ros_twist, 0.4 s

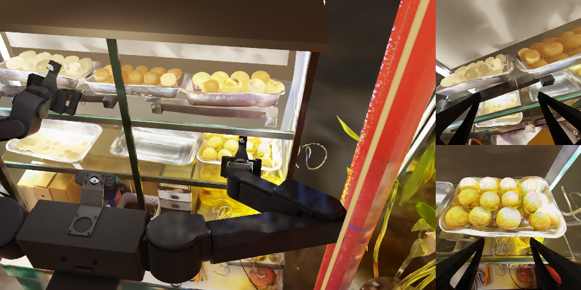R 454 -313 62, 78 -1 -63, 0 -100 0, 80. L 419 215 347, 93 -2 -36, -14 -94 -31, 99. Camera -482 -360 1036, 72 10 -69, 13 -99 0

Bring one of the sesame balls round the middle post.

right_twist: {linear: {x: 0.073, y: -0.004, z: 0.001}, angular: {x: 0.00, y: 0.21, z: -0.06}}
right_gripper: {position: 0.079}
left_twist: {linear: {x: 0.000, y: 0.000, z: 0.000}, angular: {x: 0.00, y: 0.00, z: 0.00}}
left_gripper: {position: 0.099}
